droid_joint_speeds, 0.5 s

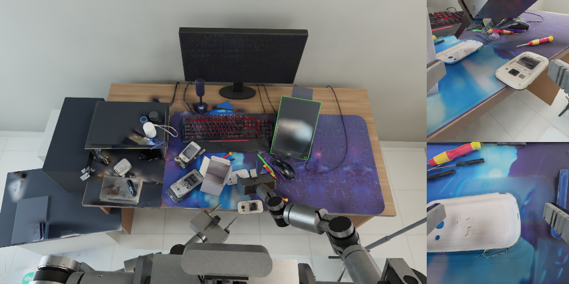R joints 143 -93 -26 42 -1 -25 -66, 547 -98 40, 68 32 -66, 29 -94 -16, 78. L joints -80 -99 156 -72 -82 -28 88, 355 -12 77, 74 -62 -25, -64 -77 0, 78. Camera -44 12 1402, 48 3 -87, 4 -100 -1

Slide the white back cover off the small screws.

[-0.01, 0.09, 0.07, 0.06, -0.15, 0.00, 0.23, 0.00, 0.00, 0.00, 0.00, 0.00, 0.00, 0.00, 0.00, 0.00]
